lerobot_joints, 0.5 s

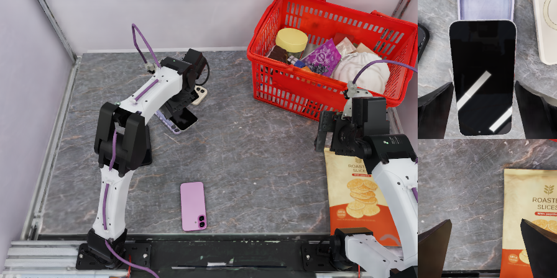R joints 3 58 55 -47 1 9, 259 -284 183, 64 3 -77, -7 -99 -9, 83. L joints -26 128 112 -63 -30 -64, 444 157 80, 35 38 -86, 67 -74 -5, 72. Camera -163 13 957, 49 3 -87, 1 -100 -3
{"right_j1.pos": 3.2, "right_j2.pos": 58.4, "right_j3.pos": 54.6, "right_j4.pos": -46.6, "right_j5.pos": 1.0, "right_j6.pos": 9.4, "right_grip.pos": 100, "left_j1.pos": -25.8, "left_j2.pos": 128.3, "left_j3.pos": 111.7, "left_j4.pos": -62.8, "left_j5.pos": -29.6, "left_j6.pos": -64.1, "left_grip.pos": 87}

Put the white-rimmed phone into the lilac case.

{"right_j1.pos": 3.2, "right_j2.pos": 58.4, "right_j3.pos": 54.6, "right_j4.pos": -46.6, "right_j5.pos": 1.0, "right_j6.pos": 9.4, "right_grip.pos": 100, "left_j1.pos": -23.7, "left_j2.pos": 127.2, "left_j3.pos": 106.9, "left_j4.pos": -54.8, "left_j5.pos": -28.3, "left_j6.pos": -59.3, "left_grip.pos": 70}
